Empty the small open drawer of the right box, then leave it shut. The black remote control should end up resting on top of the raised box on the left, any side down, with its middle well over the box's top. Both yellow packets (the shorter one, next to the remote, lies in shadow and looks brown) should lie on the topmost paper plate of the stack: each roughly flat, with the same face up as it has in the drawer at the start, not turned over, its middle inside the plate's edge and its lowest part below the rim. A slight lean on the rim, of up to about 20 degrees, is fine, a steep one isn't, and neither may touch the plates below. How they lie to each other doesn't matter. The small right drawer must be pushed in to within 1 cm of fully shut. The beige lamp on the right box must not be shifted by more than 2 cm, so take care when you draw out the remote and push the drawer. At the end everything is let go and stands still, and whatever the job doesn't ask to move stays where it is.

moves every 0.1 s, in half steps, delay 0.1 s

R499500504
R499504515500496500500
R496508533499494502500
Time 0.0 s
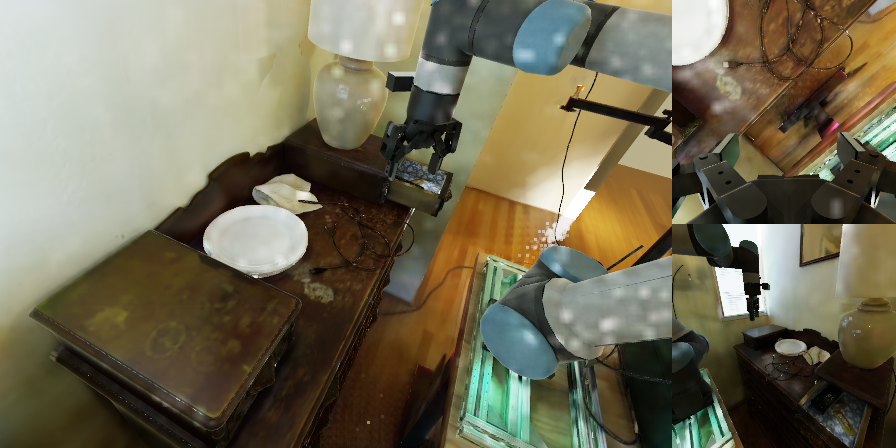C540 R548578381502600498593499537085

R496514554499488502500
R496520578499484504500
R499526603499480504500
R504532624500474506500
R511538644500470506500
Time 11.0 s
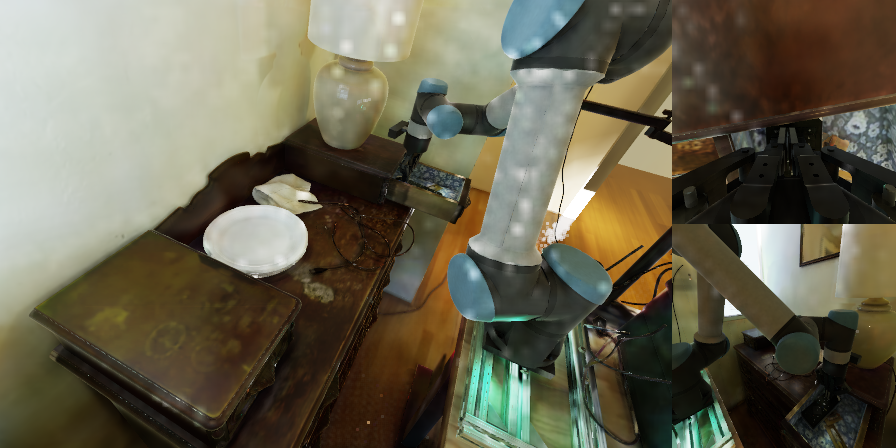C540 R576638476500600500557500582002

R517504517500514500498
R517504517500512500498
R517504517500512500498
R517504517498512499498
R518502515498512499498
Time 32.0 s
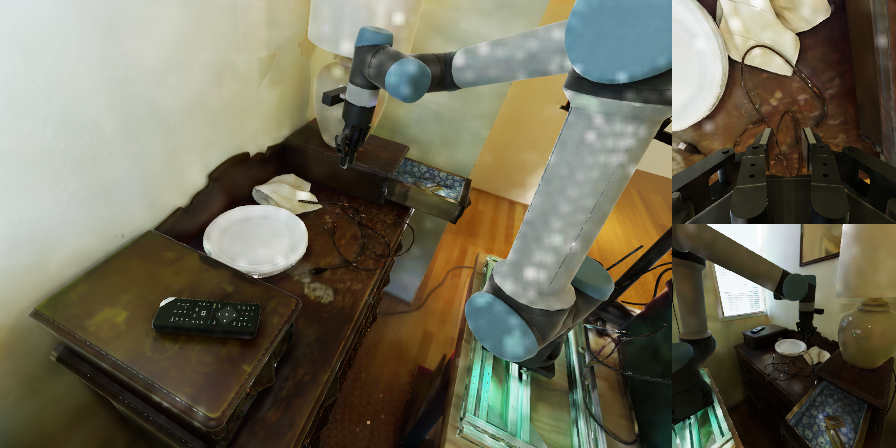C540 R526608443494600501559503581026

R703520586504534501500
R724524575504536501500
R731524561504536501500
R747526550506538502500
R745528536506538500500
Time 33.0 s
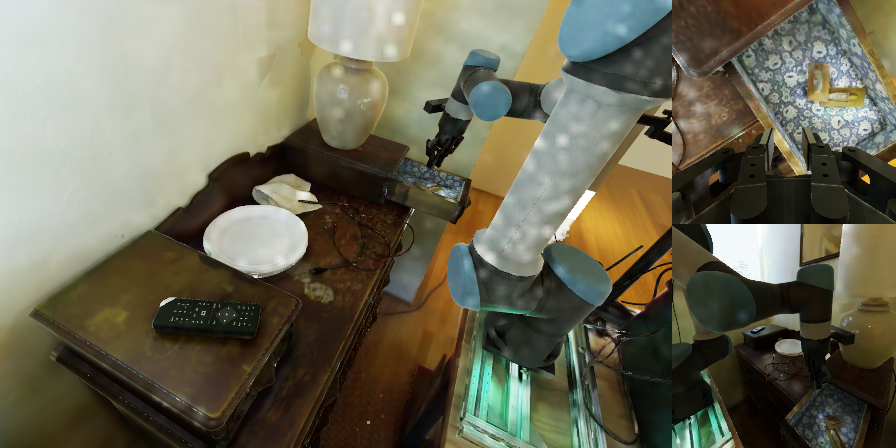C540 R592614462494599508584500554026

R541506492500508500500
R520504493
R508504495
R504504495
R502504494
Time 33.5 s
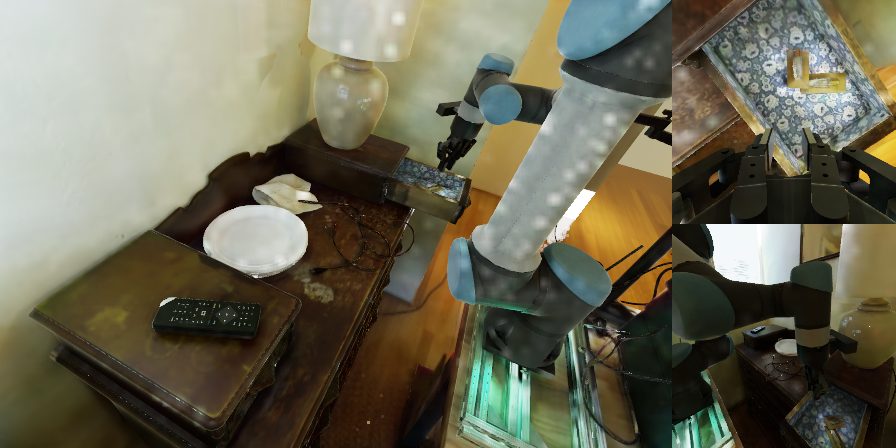C540 R598615462495599509586500550026

R500502494
R500502496
hold
hold
hold
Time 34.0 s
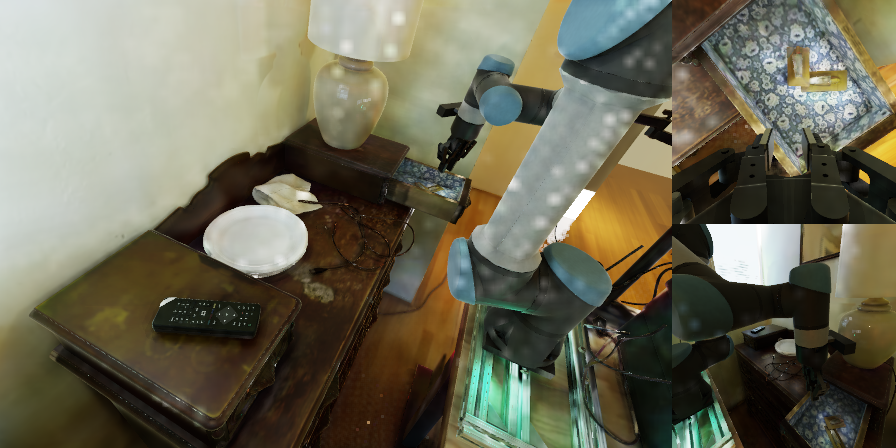C540 R599615461495599509587500550026

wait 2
R498508510
R493536536496500499500
R485576567491502496500
R475618598488502493500
R467654614486502492500
R464666610486502491500
R466648590488502491500
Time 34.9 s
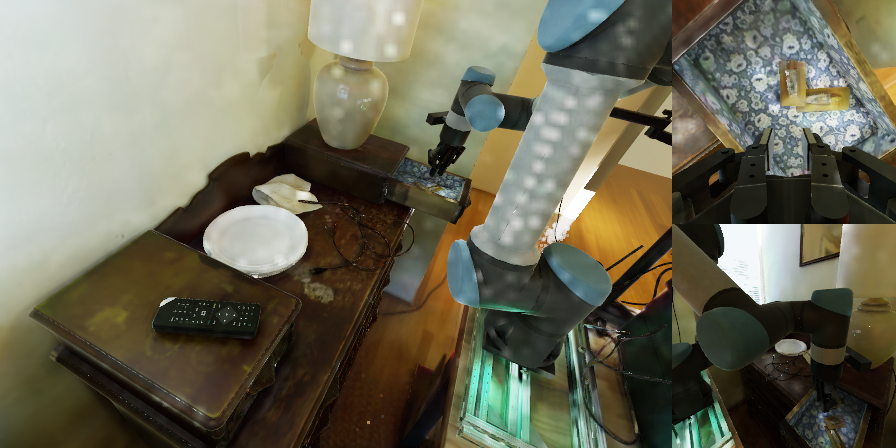C540 R596627471497600504587501549026

R474608561491502495500
R484568537495500496500
R490536520
R494518510
R495508507
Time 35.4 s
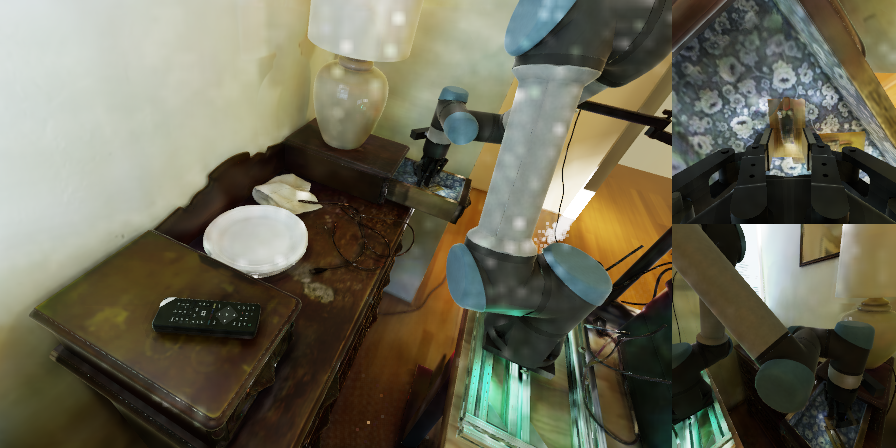C540 R593643479500600500588500548026

R496504505
R498502506
R499502504
hold
hold
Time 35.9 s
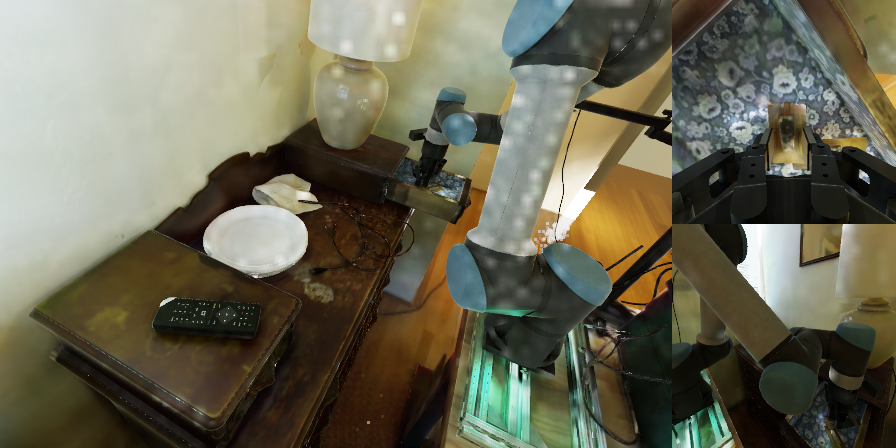C540 R593643480500600500587500549026

hold
hold
R501498498500500500474
R501498498500500500474
R501498498500500500474
hold
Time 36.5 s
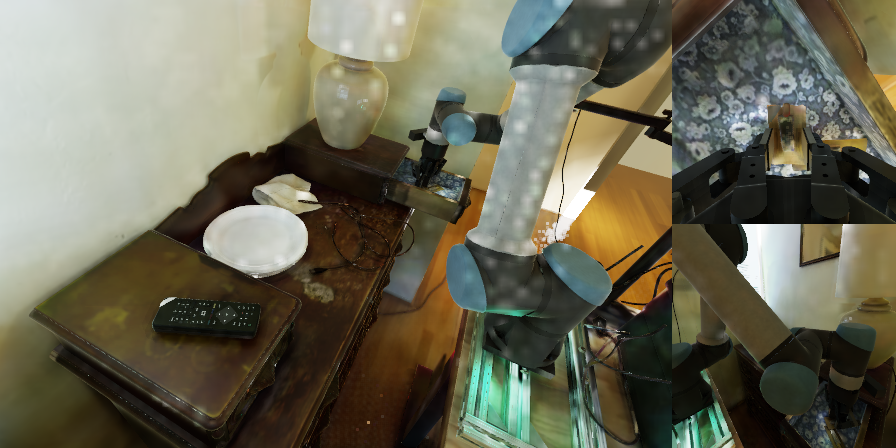C540 R593644480500600500587500549020

R501498498500500500487
R501498498500500500488
R501500498500500500488
R501500498500500500488
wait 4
R501480498
R502462494
R504430472
R509404450
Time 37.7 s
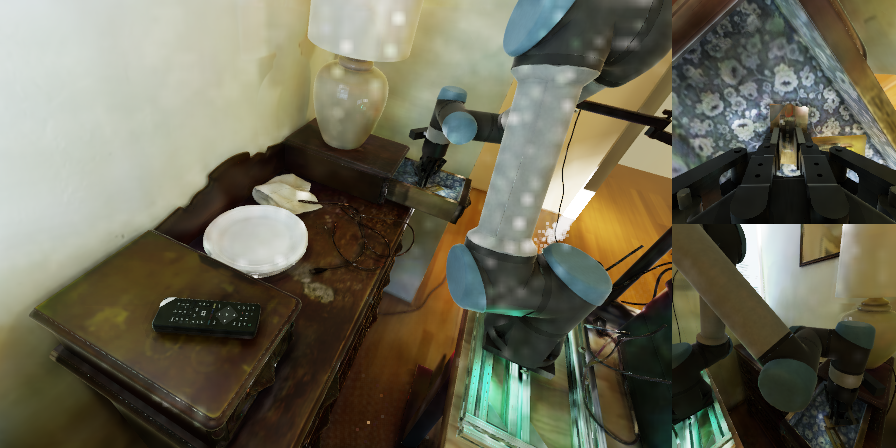C540 R593642480500600500587500549012

R510386423
R512378402
R511374387
R511372378
R512372374
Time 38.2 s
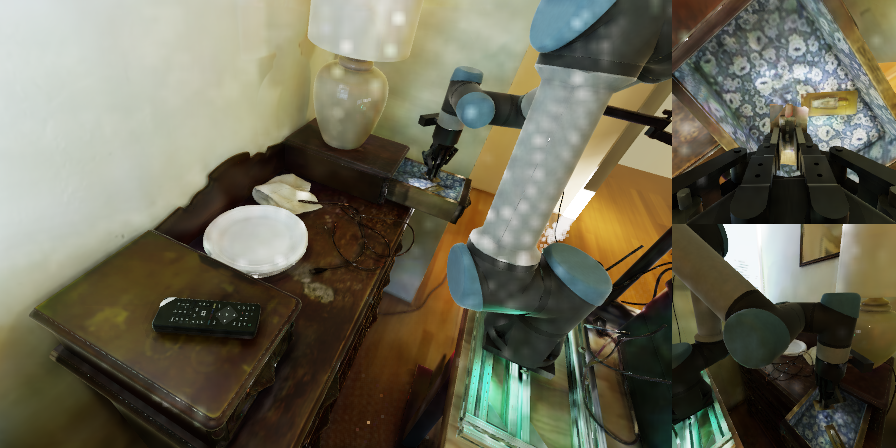C540 R594625468500600500587500549012

R511372371
R511378376
R510382380
R507412409
R505442438
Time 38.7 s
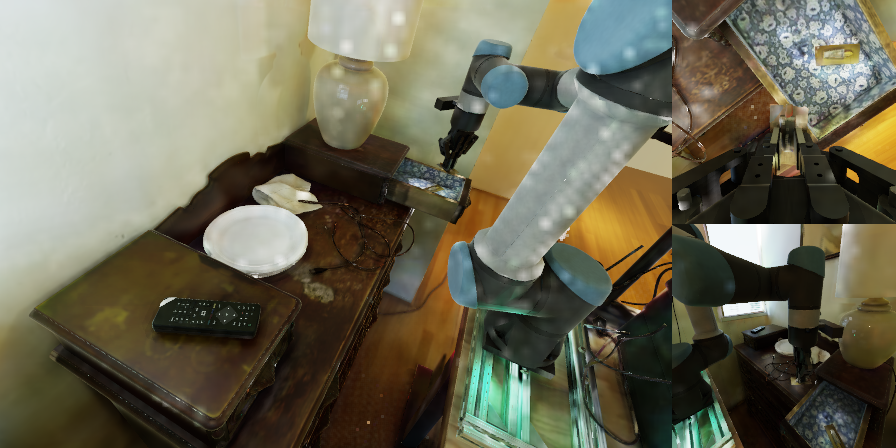C540 R596606450500600500587500549012

R503468465
R502486484
R501494492
hold
hold
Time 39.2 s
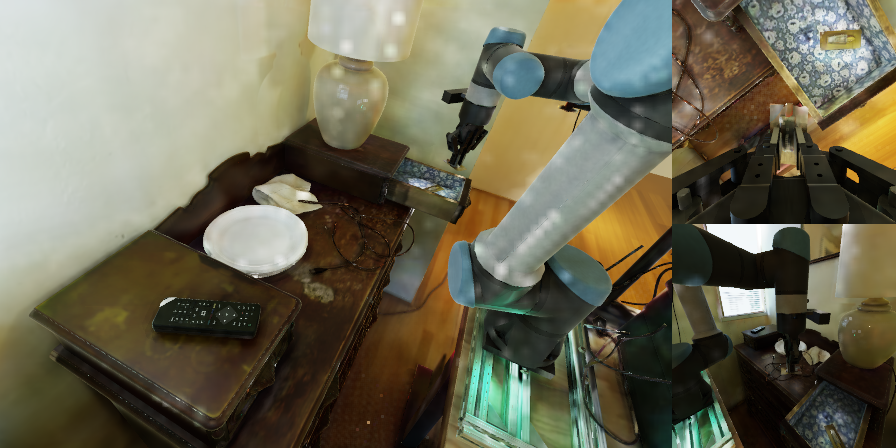C540 R596600444500600500587500549012

hold
R501504503
R500504504
R500504504
hold
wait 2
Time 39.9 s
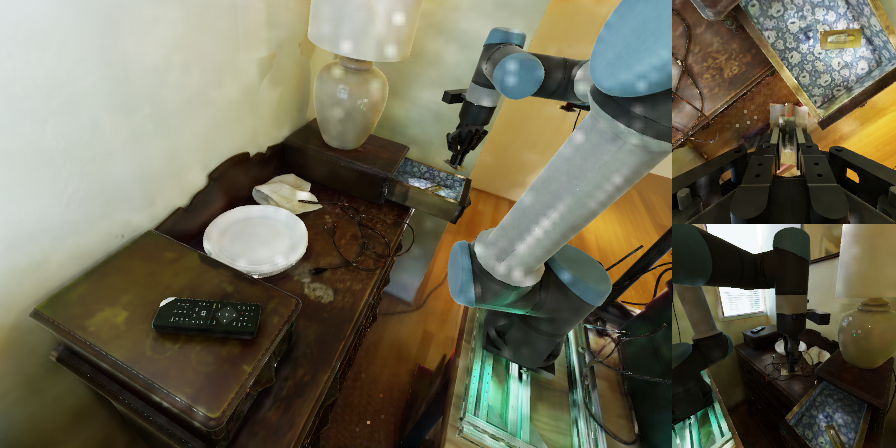C540 R596600444500600500587500549012

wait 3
R490498503500496500490
R465500512500486500490
R423502526500468500490
R369506540500448500490
R310514549500426500490
R251524546500406500490
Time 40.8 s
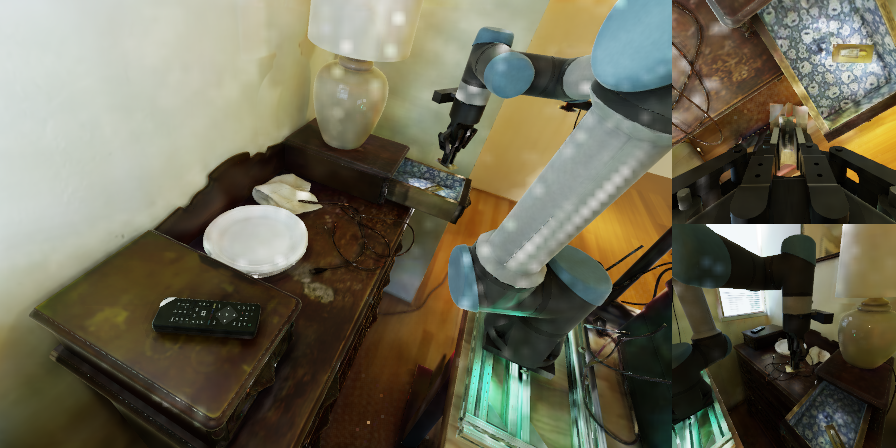C540 R589601446500600500581500558012

R290522535500422500490
R247532516500412500490
R206546490502402501490
R258538484502420501490
R216554453502408501490
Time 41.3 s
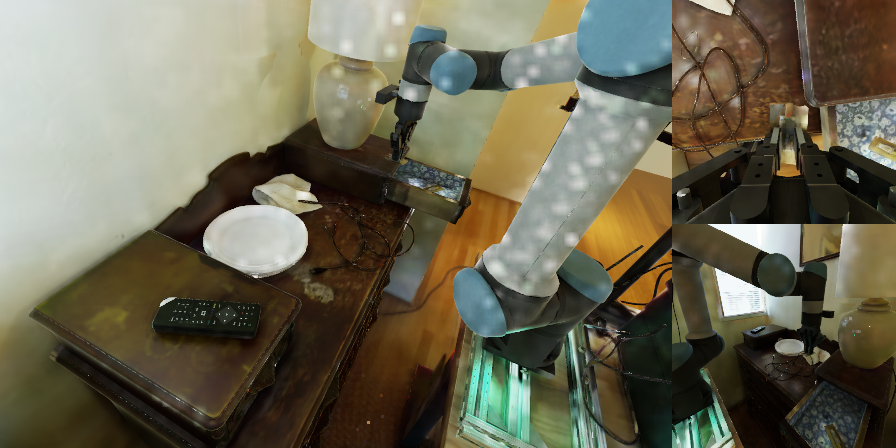C540 R553606451500600499548500588012

R287542457500432500490
R245558421500420500490
R305546434500438500490
R263562396500426500490
R321548414500442500490
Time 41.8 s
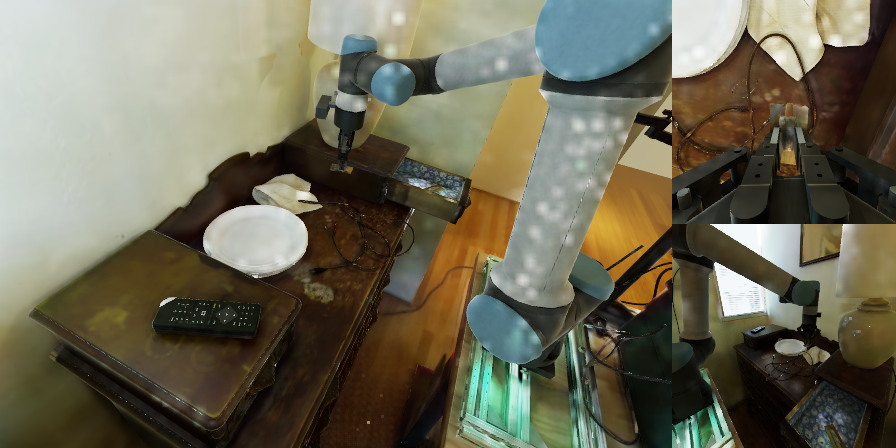C540 R518613443501600499509500600012

R288562378499432502490
R273574349501424503490
R316560371501438503490
R318566355502438501490
R344560361500446500490
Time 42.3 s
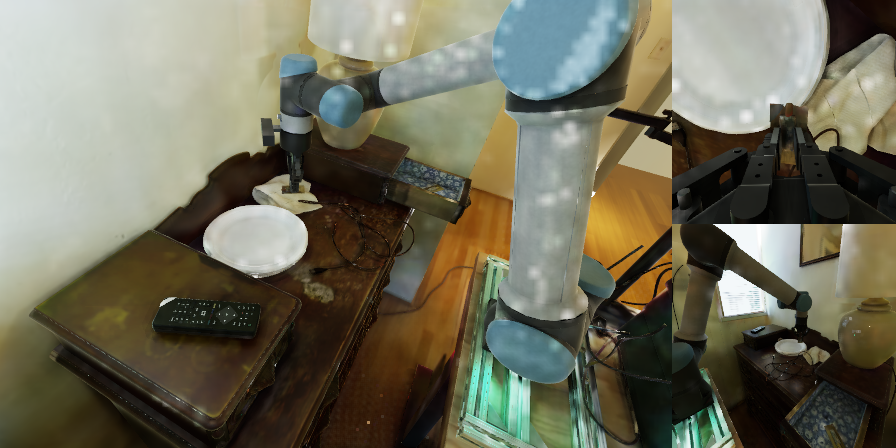C540 R487623426500600500475500597012

R374550381500456500490
R412534412500468500490
R446520445500480500490
R468510471500490500490
R482504485
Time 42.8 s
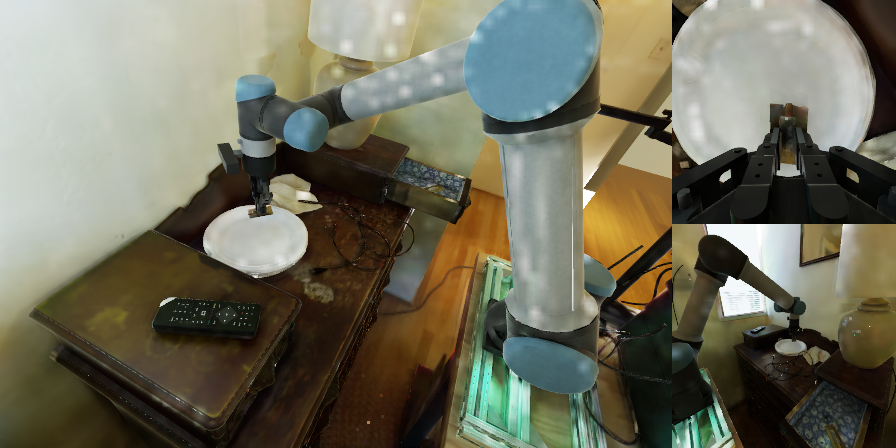C540 R470630410501600500455501589012

R490500492
R493500495
R495498496
R498498499
hold
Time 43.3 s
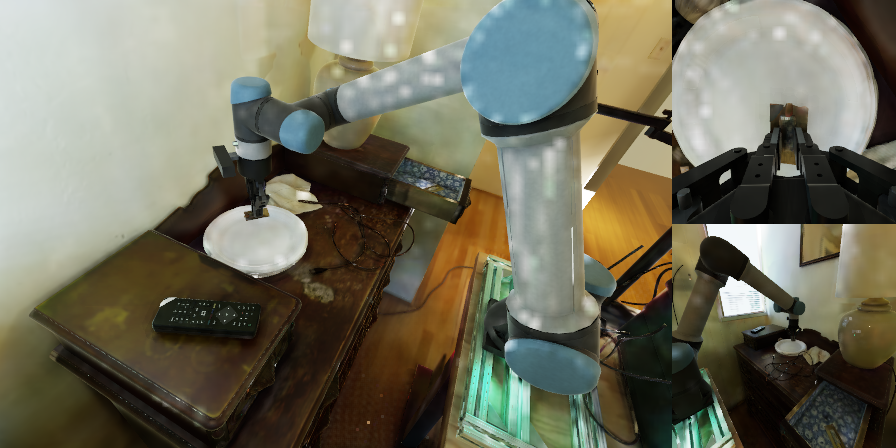C540 R469630409501600500454500589012

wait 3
R499530502
R499586502
R502616501
R503604499
R505576498
R505546498
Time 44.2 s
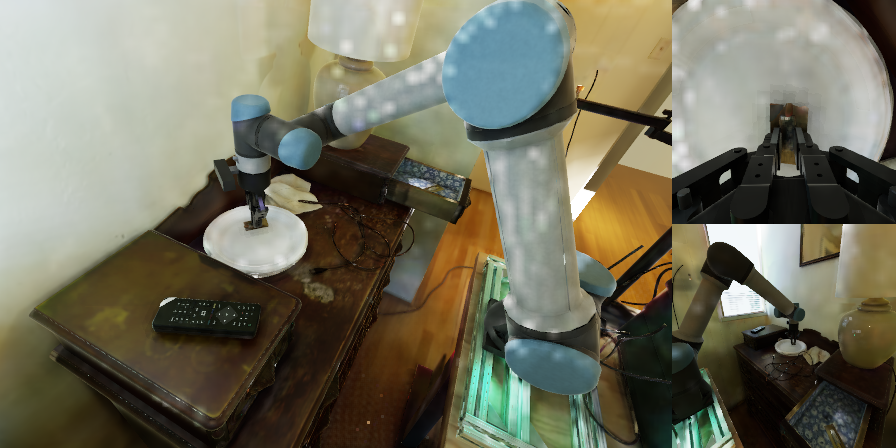C540 R468640409500600500454500589012

R505526498
R504514500
R504510500
R503506499
R503504499
